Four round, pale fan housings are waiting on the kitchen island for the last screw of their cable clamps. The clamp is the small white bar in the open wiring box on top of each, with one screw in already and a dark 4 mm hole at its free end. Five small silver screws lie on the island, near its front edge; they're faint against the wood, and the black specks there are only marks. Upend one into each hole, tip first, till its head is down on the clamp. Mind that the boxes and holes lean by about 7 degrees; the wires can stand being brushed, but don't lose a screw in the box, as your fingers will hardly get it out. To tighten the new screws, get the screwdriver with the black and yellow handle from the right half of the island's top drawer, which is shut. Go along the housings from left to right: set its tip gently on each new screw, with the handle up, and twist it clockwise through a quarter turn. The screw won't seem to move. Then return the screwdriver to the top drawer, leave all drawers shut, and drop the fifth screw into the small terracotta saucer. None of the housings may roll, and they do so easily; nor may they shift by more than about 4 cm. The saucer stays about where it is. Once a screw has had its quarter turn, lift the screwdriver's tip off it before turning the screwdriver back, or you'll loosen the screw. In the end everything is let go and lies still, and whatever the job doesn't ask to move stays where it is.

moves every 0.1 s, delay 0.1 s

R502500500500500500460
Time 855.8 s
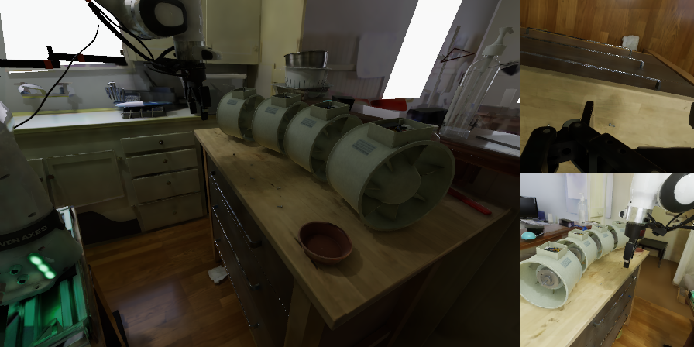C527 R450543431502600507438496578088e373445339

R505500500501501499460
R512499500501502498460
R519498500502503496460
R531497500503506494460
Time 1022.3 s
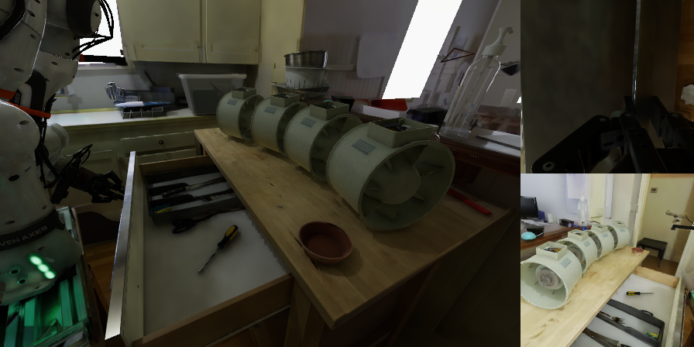C527 R381613416580557518448581473021e381467395

R499497496
R501497497
R502497497
R503497498
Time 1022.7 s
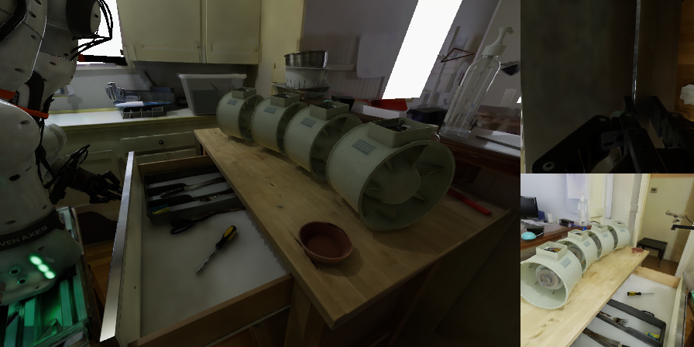C527 R380613416580557518448581473021e380468395

R503497498
R503497498
R503497498
R503497498
R503497498
R503497498
R503497498
R503497498
R503497498
R503497498
R503497498500501499514
R503497498500501499513
R503497498500501499513
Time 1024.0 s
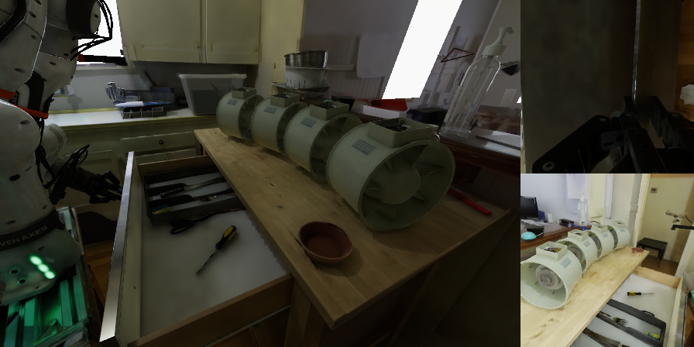C527 R381613415581557518449582473024e380468395

R499499502501500500507
R496501507
R495501508
R495501508
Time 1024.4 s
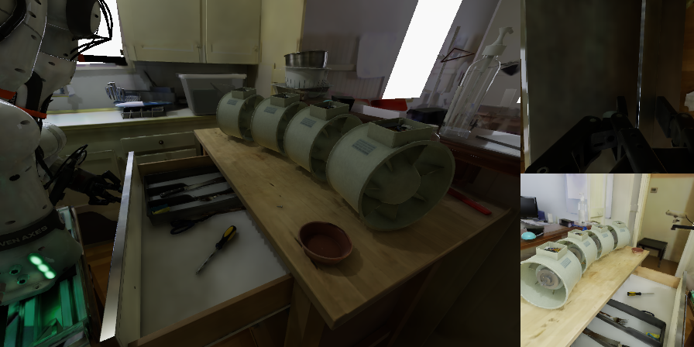C527 R382612413582555516450583474034e380468395

R495501508
R496501507
R498502505
R499502503
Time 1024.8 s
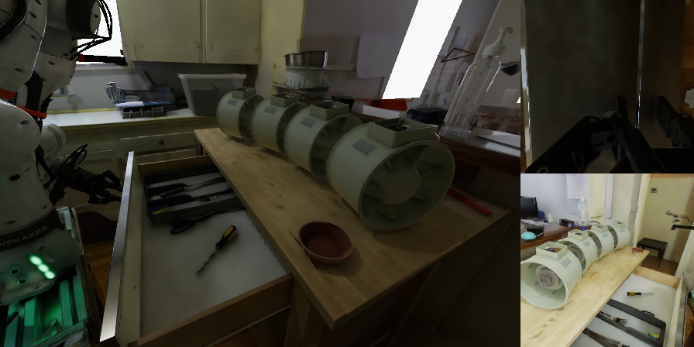C527 R381612415582555517449583475034e380468395

R499502501
R500502500
R500502499
hold
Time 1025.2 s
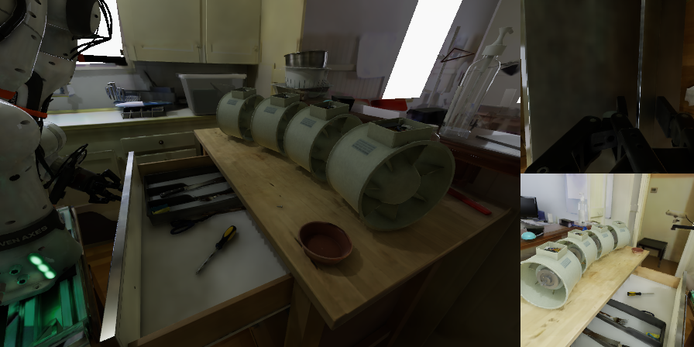C527 R381612415581555518449582475034e380468395

hold
hold
hold
hold
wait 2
